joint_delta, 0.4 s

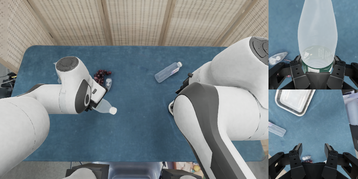R joints 4 -41 9 -151 18 115 70, 339 -125 342, 7 20 -98, -93 36 1, 51. L joints 8 -8 -11 -157 -7 145 74, 373 223 126, -7 -4 -100, -89 44 4, 59. Camera 153 17 873, 37 2 -93, 6 -100 0

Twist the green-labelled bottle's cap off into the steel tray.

R519488553497581542628501 L480508535569391375620460
